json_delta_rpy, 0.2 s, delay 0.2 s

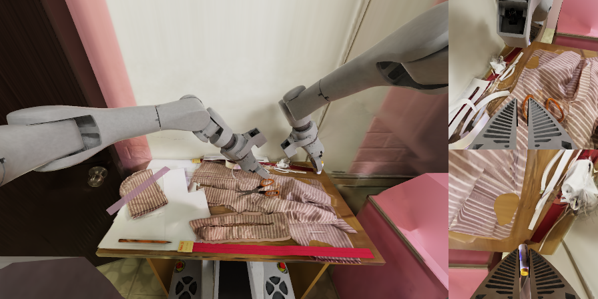R 350 -363 44, 8 -51 -85, 99 13 2, 18. L 295 -133 57, 21 -61 -76, -95 -32 0, 20. Base. Camera -231 26 549, 82 1 -58, 0 -100 0

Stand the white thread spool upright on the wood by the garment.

{"right": {"position": {"x": -1.4, "y": -1.1, "z": -4.0}, "rotation": {"roll": -0.1, "pitch": 0.0, "yaw": -0.4}, "grip": 0.11}}
